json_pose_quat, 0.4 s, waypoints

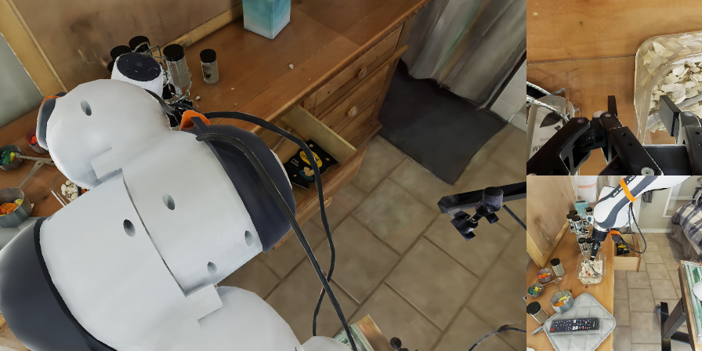R 636 10 48, 27 22 -94, -24 96 16, 45. Camera 24 20 793, 46 -29 -84, -52 -85 0
{"arm": {"position": [0.636, 0.010, 0.048], "rotation": [0.151, -0.106, 0.978, 0.099], "gripper": 0.045}}

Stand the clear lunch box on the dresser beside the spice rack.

{"arm": {"position": [0.636, 0.010, 0.050], "rotation": [0.153, -0.105, 0.978, 0.095], "gripper": 0.044}}
